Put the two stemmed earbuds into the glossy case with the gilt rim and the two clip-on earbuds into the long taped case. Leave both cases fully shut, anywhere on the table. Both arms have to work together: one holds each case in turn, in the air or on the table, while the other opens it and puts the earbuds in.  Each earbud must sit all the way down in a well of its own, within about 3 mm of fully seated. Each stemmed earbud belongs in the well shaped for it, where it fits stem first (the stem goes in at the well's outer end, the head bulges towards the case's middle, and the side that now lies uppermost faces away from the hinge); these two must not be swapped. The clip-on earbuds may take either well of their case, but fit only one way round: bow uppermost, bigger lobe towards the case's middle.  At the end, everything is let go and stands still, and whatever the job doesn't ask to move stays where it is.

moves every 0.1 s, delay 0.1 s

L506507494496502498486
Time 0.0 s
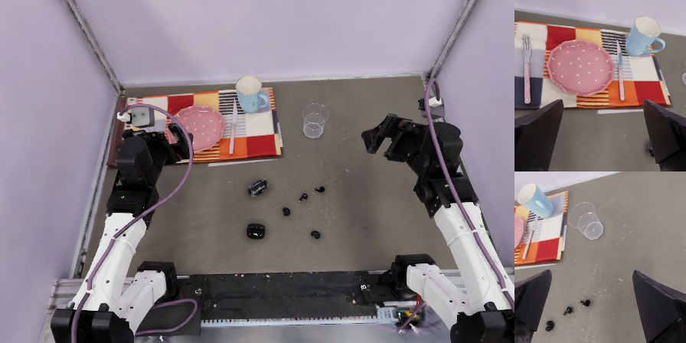C560 R567677376479531593592539508089 L438678379510525596597476496088

L512513488491503497486
L521522481486505496490
L527526475482507495500
L525522476484506495500
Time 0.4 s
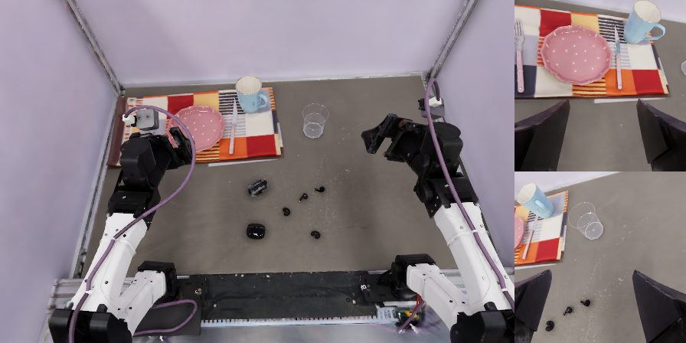C560 R567677376479531593592539508089 L440681377512531594597474496075

L523522475483504496500
L524520475483504497500
L524517476484503498500
L523518477485502500500
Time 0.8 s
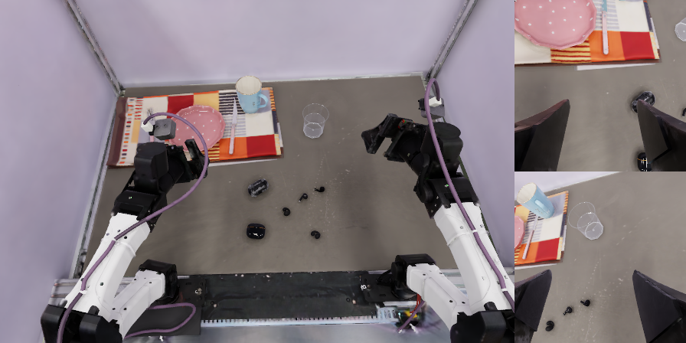C560 R567677376479531593592539508089 L450692368522550584595470493075

L522520477485501502500
L523522477484501503500
L522522476485501505500
L522521477486500507500
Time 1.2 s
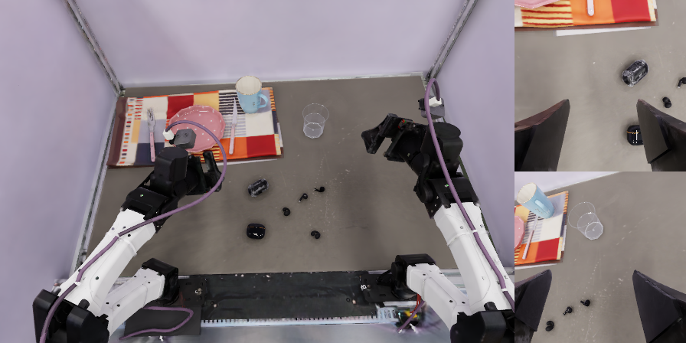C560 R567677376479531593592539508089 L459700360527564572595470491075

L522520477487500508500
L514512486491498506500
L513512487493497507500
L515513486494497508500
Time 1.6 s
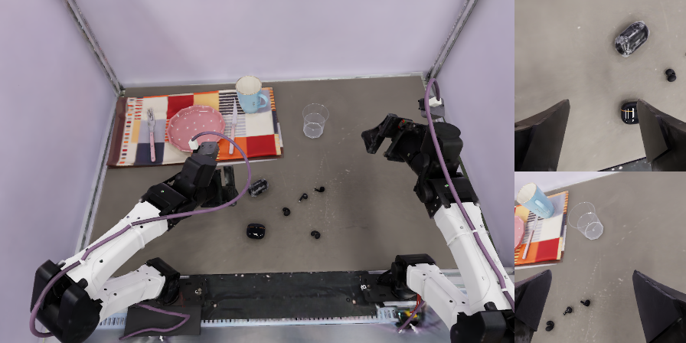C560 R567677376479531593592539508089 L467708352526575561596475489075

L522517482493499510500
L517512486495499508500
L514512488496497508500
L513509490498497508500
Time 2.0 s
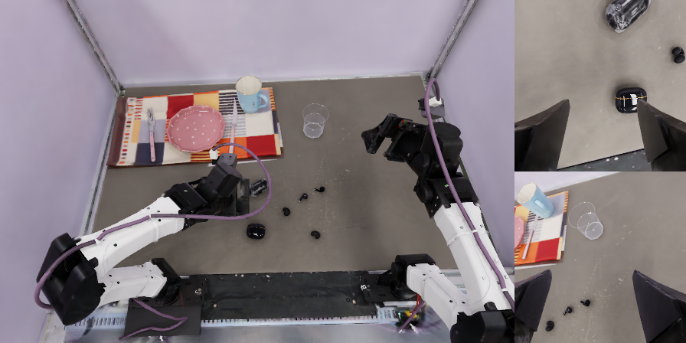C560 R567677376479531593592539508089 L474716345520583552598484488075

L516510490499498509500
L515510490499499508500
L510506494500497507500
L508502497501497506500
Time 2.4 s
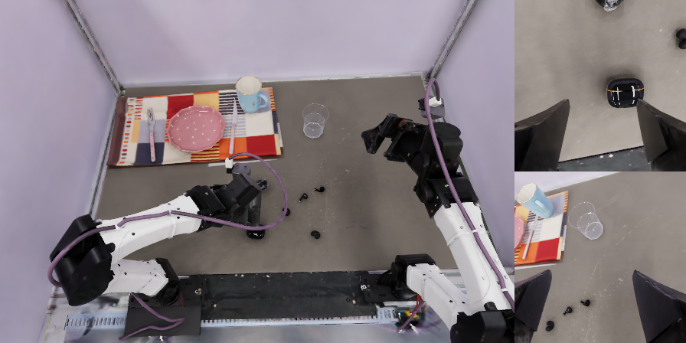C560 R567677376479531593592539508089 L479722340515587547599491486075

L507500499502497505500
L506500499502498504500
L504500500502498504500
L504499500502498504500
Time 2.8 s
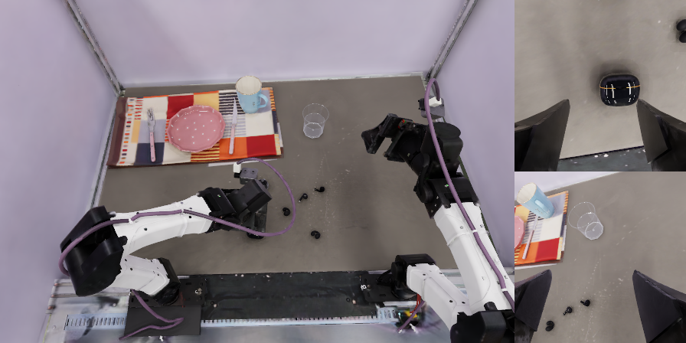C560 R567677376479531593592539508089 L482724337511588546599495485075

L504499500502498504500
L504499500502499504500
L502497502503498504500
L501495503503498503500
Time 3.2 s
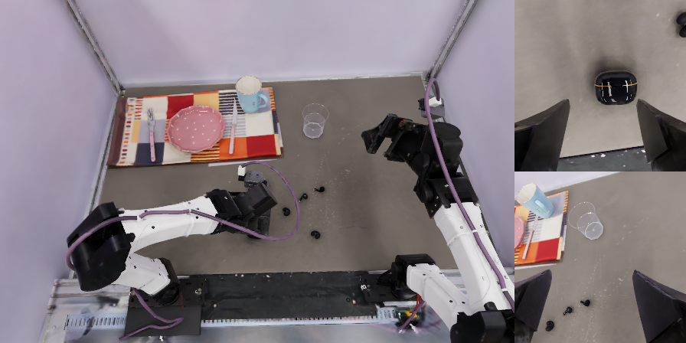C560 R567677376479531593592539508089 L483726336510589545599497485075

L500494504503498502500
L499494505503498502500
L499494505503498502500
L499494505503498502500
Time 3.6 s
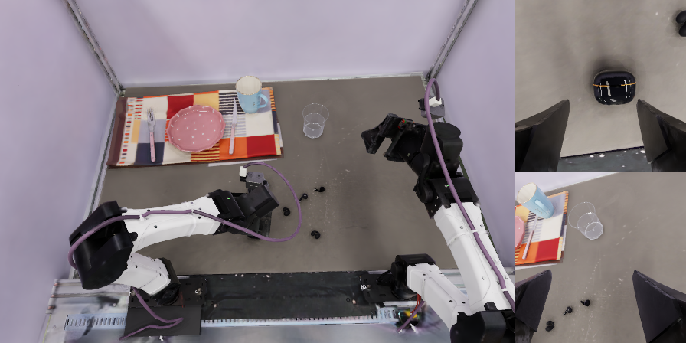C560 R567677376479531593592539508089 L484726336509589545599498485075

L499495504502498502500
L498497502
L498500501
hold
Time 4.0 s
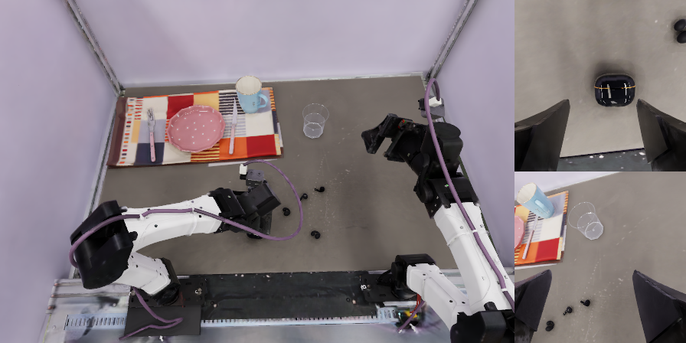C560 R567677376479531593592539508089 L484724337507588547599500487075

hold
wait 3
L503500497
L506501495
L510503491500499499500
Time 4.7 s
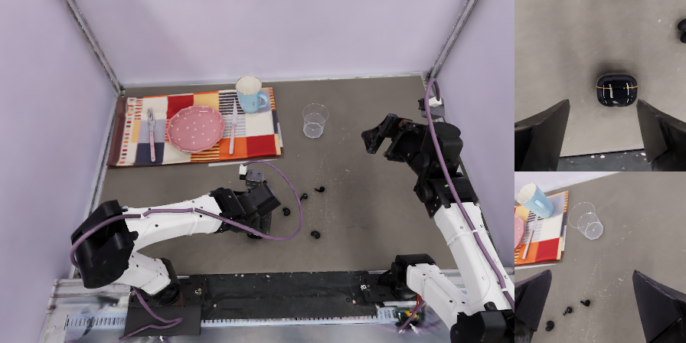C560 R567677376479531593592539508089 L484725337506588547599500487075

L511504489
L510509491
L507512494501497500500
L504515500501497499500
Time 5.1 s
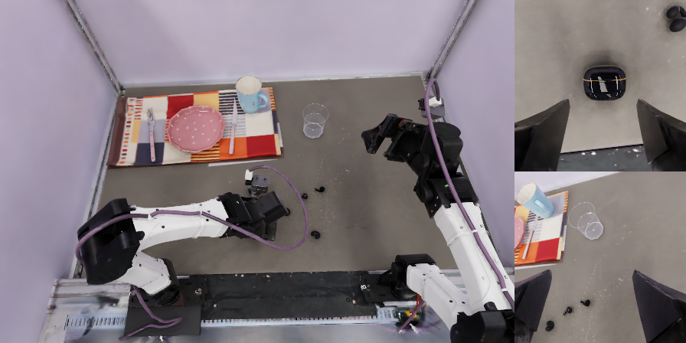C560 R567677376479531593592539508089 L487726334507588547599500486075

L503516503501497499500
L502513504501498498500
L498515503
L496516502
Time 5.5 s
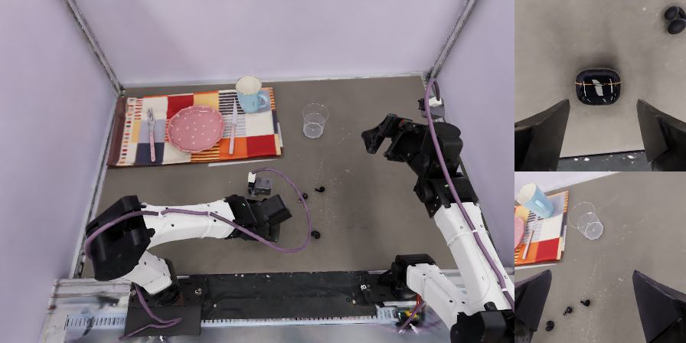C560 R567677376479531593592539508089 L489729333506588547599500488075

L495517502
L496516502
L495515503
L495515503
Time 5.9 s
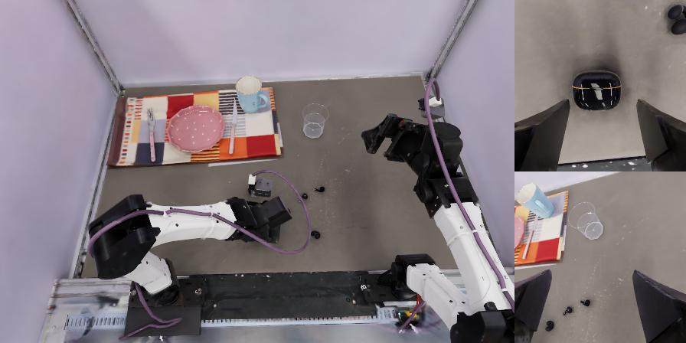C560 R567677376479531593592539508089 L489731333506588547599500488075

L494513503
L494511503
L494508503
L493507502
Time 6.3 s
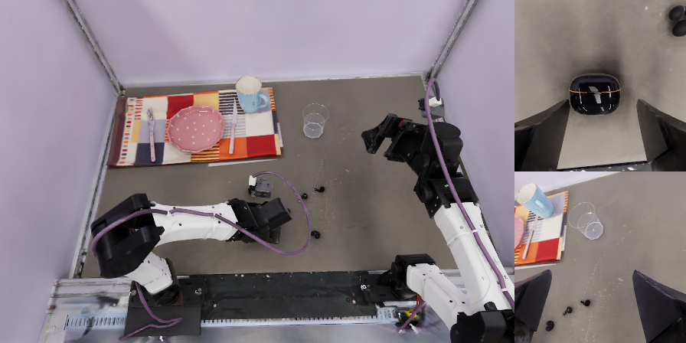C560 R567677376479531593592539508089 L489733334507588547599499488075

L493508502
L492508502
L493506501
L496504500
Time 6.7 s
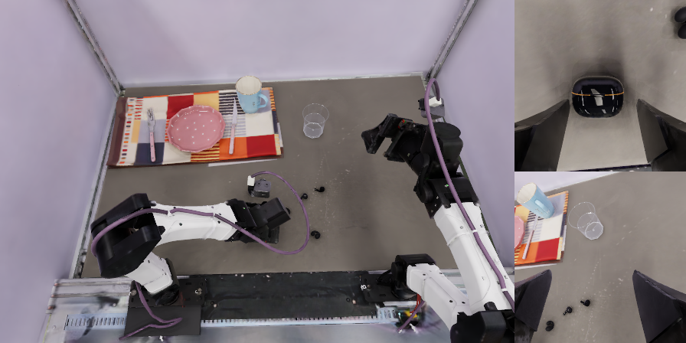C560 R567677376479531593592539508089 L488734334506588547599499489075

hold
hold
hold
hold
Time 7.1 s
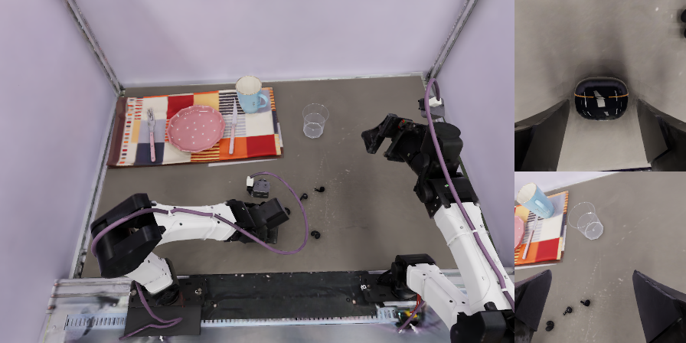C560 R567677376479531593592539508089 L488735334506588548599499489075

hold
L500500499500500500460
L500500499500500500460
L500500500500500500460
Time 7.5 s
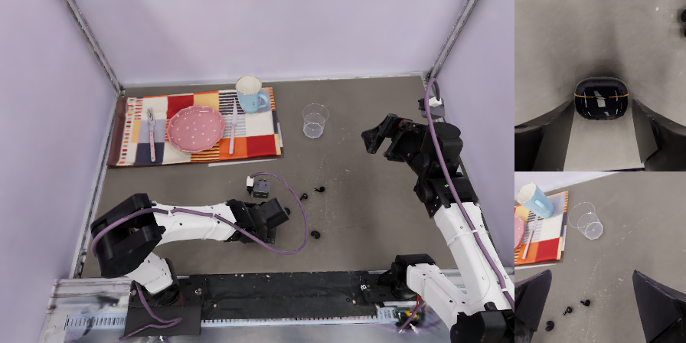C560 R567677376479531593592539508089 L488735334506588548599500488059

L500499500500500500460
L500499500500500500460
L500499500500500500460
hold
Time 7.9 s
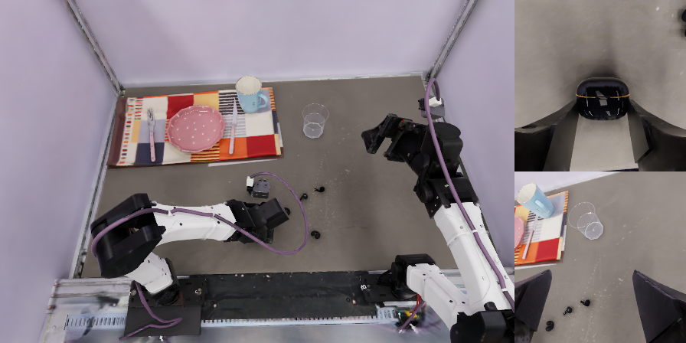C560 R567677376479531593592539508089 L488735334506588548599500488053

hold
R496499497502497501483 L500491500
R491497494503494502483 L500482500
R484495489506489503487 L501468500499501494490
R479493486509485504500 L504455501498502488490
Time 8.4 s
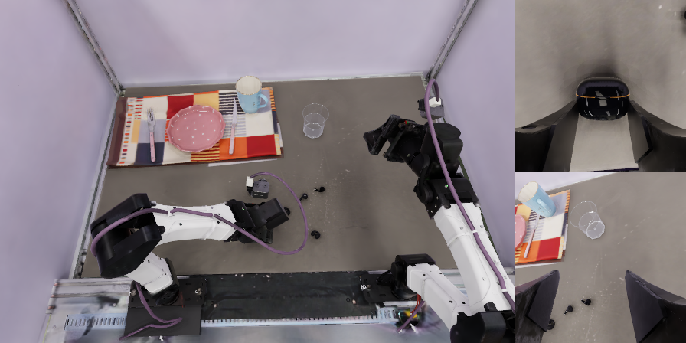C560 R566677375477530593591539510072 L487735334505588547599501488053

R475491484511483504500 L508450503497503479490
R474488484512481504500 L510453503496505475490
R472487484513480504500 L511461500496508474490
R472487484513480504500 L511469496496511474490
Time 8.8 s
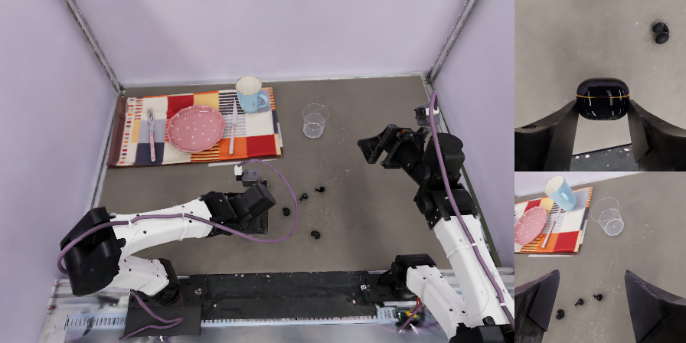C560 R562677371466524591588542522072 L487723336518586548598486489053

R471488484513480503500 L513473494498513473490
R471487483513480503500 L516471496500514471490
R471486483513479503500 L519467497504515470490
R471486481513479503500 L521464499506516469490
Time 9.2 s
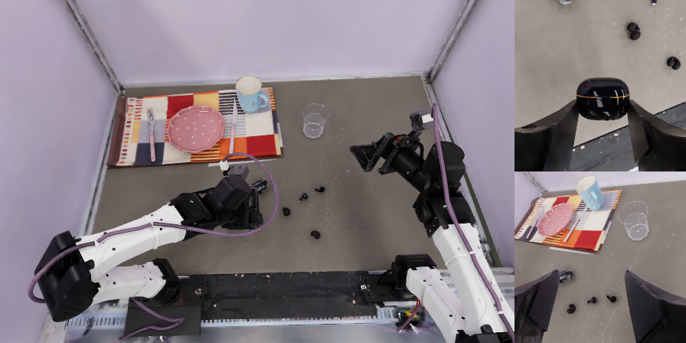C560 R554674367449513585580542542072 L486715336542579545591462483053

R470486480513478503500 L522462499509517470490
R469487479513478503500 L522460499511518470490
R469487479514478503500 L522458498513519471490
R469488478513478503500 L521456498515519471490
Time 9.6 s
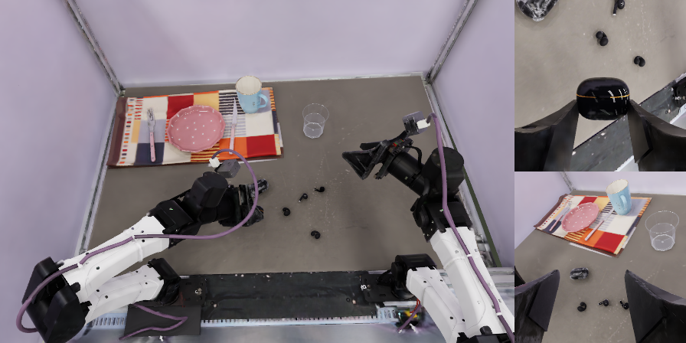C560 R549672363437504577572540557072 L487709337560566545580445475053

R470487478513478503500 L520454498518519472490
R471487478513479503500 L519454498520520473490
R471488478513479503500 L518452497522520474490
R472490478512479502500 L518451497524520475490
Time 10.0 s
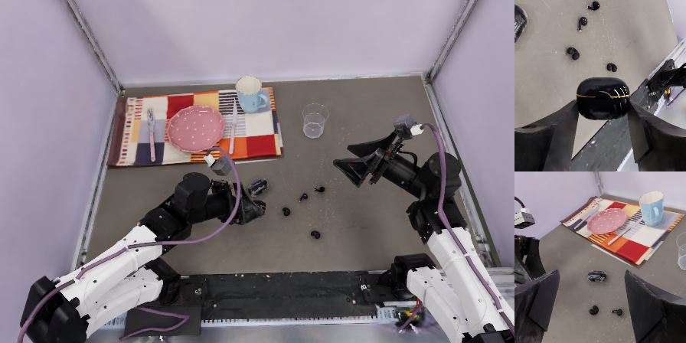C560 R541668358423494564558534574072 L489702337577547543563433460053

R472492479512480502500 L516450495526520476490
R473492479512480502500 L515449494528519477490
R473493478512480502500 L513449494530519478490
R474492479512481502500 L512450494531518480490
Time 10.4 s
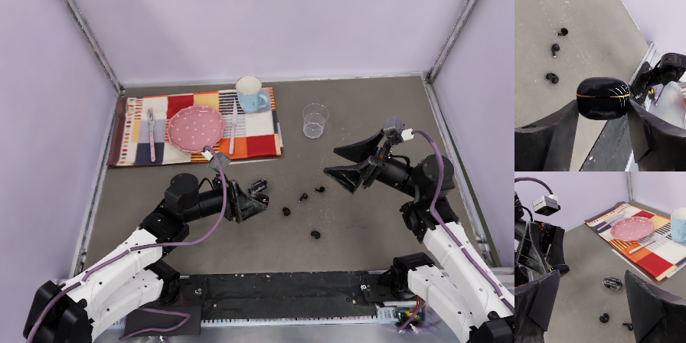C560 R532665352412486545540526588072 L492693338589522539543433440053

R475492478512481501500 L510452494532518482490
R476492478512481501500 L509453493533517483490
R476492478512481501500 L508455491534516485490
R475491478513482501500 L506456490534515486490
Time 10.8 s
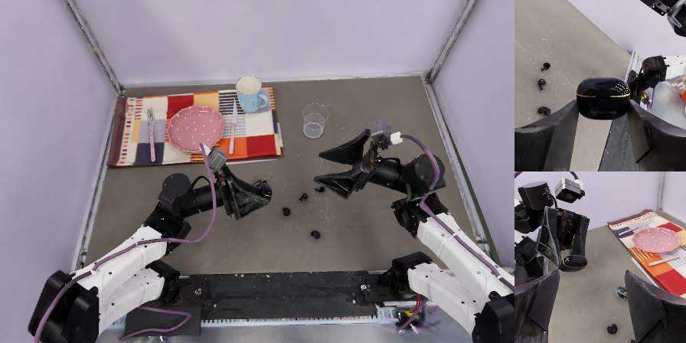C560 R524664347405482527523518596072 L495685339595502531526443422053

R472489478514482501500 L505455489536515487490
R470486478514482502500 L504457490536513489490
R470482483514486502500 L503459490536512490490
R473483488513490502500 L503459490535511491490
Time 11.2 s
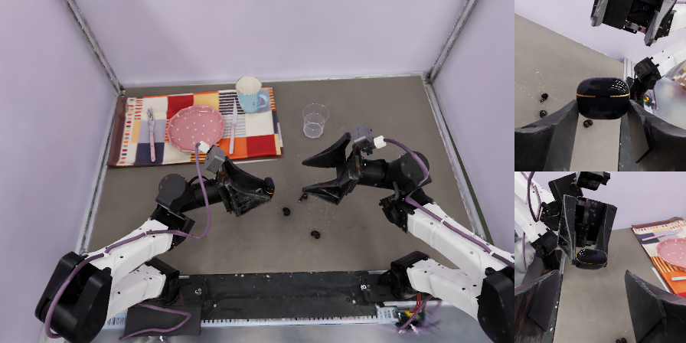C560 R515664341402480507505512599072 L496678339597487519513462408053

R480487493510495502500 L502462492531509492490
R483489497508498502500 L502465493526507494490
R485492501505501502500 L501470494522506495490
R485492504504502502500 L500475495518505496490
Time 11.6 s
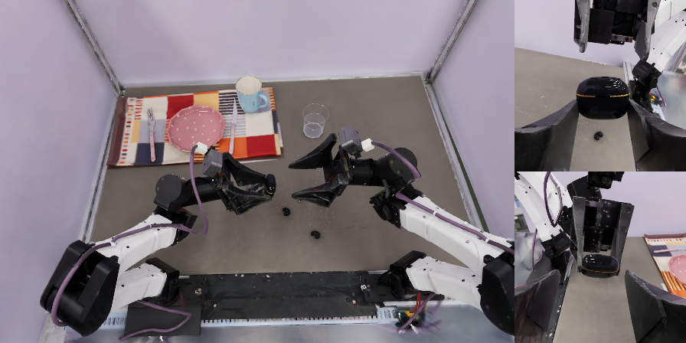C560 R509662338402479497496505600072 L497672337598480509505482402053

R487492506503503501500 L500479496515504497490
R489494507502504501500 L500483497512504498490
R490494506502504501500 L500484497510503498490
R489496505501504500500 L500485498509503498490
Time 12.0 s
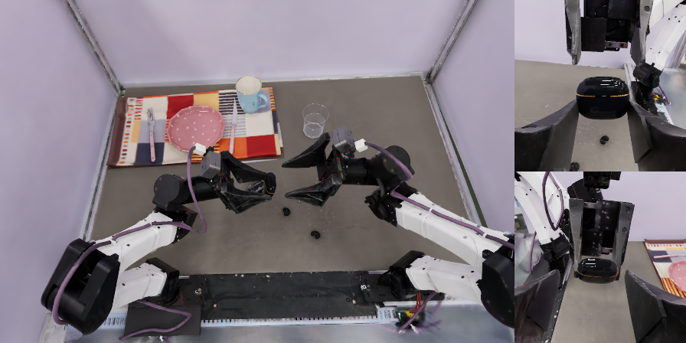C560 R506660337402478496495502600072 L497670337597478505503490401053

R488497505500503500500 L500486498508502498490
R491497506500503500500 L500487499507502498490
R494498506500503500500 L500488499506502498490
R496498506501503500500 L500493499504501499490
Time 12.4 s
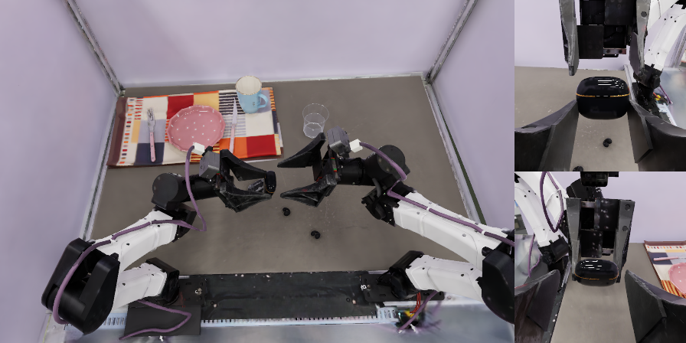C560 R504660337402478496495502600072 L497667337597477503502495400053

R497497504501503500500 L500498499
R497497504
R497497504
R498497503
